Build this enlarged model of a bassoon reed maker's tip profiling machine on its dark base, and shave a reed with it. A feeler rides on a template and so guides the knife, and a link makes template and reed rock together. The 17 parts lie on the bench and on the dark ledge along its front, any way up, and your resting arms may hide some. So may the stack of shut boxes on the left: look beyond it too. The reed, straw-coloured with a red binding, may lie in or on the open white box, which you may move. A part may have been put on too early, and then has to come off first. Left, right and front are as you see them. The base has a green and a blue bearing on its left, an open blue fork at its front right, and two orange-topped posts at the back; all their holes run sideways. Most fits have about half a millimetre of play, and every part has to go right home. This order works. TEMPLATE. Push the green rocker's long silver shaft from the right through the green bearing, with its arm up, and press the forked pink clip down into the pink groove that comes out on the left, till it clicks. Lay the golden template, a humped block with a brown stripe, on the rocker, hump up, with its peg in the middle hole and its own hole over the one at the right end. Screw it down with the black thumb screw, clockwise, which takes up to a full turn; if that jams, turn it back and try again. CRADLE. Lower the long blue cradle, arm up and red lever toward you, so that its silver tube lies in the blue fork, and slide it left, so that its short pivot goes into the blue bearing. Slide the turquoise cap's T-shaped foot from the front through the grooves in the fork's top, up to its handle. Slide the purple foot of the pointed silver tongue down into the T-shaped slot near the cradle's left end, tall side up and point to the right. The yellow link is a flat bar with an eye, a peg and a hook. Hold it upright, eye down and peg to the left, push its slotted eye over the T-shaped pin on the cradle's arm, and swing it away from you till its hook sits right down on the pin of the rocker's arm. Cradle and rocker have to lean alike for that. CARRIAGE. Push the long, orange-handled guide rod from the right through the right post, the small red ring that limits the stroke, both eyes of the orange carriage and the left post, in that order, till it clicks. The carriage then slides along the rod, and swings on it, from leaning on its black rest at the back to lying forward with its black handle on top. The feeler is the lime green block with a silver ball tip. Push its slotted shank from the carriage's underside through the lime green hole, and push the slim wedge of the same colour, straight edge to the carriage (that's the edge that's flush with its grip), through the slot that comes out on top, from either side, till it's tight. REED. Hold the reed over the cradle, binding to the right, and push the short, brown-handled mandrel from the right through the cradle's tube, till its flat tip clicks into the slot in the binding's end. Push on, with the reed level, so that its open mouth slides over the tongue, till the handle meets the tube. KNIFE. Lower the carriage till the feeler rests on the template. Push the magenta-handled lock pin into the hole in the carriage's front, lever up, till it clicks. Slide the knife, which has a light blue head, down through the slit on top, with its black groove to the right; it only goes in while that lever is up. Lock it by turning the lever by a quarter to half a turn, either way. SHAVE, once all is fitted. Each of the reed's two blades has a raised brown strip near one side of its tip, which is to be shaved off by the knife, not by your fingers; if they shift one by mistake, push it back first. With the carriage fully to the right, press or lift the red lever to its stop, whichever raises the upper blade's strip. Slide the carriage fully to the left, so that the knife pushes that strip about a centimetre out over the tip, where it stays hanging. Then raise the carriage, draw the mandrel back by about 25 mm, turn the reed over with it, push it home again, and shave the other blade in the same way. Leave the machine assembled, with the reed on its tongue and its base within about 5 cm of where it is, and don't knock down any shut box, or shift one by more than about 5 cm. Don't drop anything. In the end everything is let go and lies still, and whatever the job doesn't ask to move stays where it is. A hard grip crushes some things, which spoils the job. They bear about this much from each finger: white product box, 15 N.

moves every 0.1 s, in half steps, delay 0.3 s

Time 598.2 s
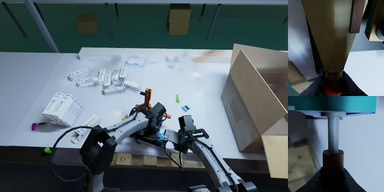C551 R543698326490596526533478592019 L512698337521598504534489593020

R494500502498498506500
R490500504494498508500 L504500498
R488498505492496510500 L506500498
R486498505496496510500 L506500498
R486498507504496508500 L508500498
R484498507508496508500 L508500498
R484498507512496505500 L508500498
